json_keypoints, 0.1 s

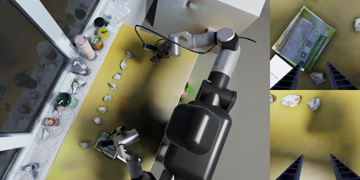R 345 -422 111, 43 6 -90, 15 -99 0, 57. L 340 178 80, 30 20 -93, 57 -82 0, 55. Camera 253 53 1429, 7 -16 -98, -91 -41 0
{"right": {"points": [293.2, -429.3, 219.1, 339.4, -383.5, 111.1, 351.1, -460.1, 111.4]}, "left": {"points": [304.5, 153.3, 192.2, 361.6, 146.8, 80.3, 318.3, 208.5, 80.0]}}

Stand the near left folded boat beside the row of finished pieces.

{"right": {"points": [293.2, -429.5, 219.1, 339.4, -383.4, 111.1, 351.1, -460.2, 111.3]}, "left": {"points": [284.6, 130.5, 191.7, 342.0, 127.2, 79.4, 292.4, 187.2, 79.3]}}
